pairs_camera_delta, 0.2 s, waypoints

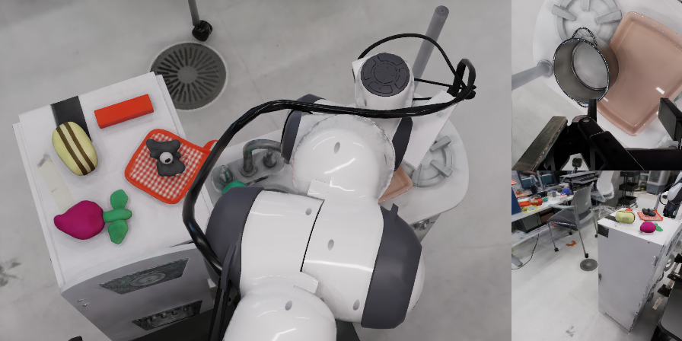R 234 -69 1343, 16 19 97, -53 84 -8, 61. Camera 1054, 0 -38 -93

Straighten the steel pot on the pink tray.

position x=+5 y=-1 z=+39 rotation rx=+0.8 ry=-1.5 rz=+0.2 grip=+1
